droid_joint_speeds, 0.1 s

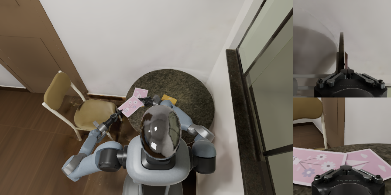R joints -26 73 -23 70 28 -14 -18, 601 132 10, 49 76 -43, 84 -54 1, 0. L joints 64 -44 -6 -68 -114 31 45, 487 271 6, 77 -64 0, 0 0 100, 3. Camera -180 35 1252, 54 2 -84, 2 -100 -1

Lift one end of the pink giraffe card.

[0.03, 0.02, 0.02, -0.01, 0.02, -0.01, -0.01, 1.00, 0.00, 0.00, 0.01, 0.00, 0.00, 0.00, 0.00, 1.00]
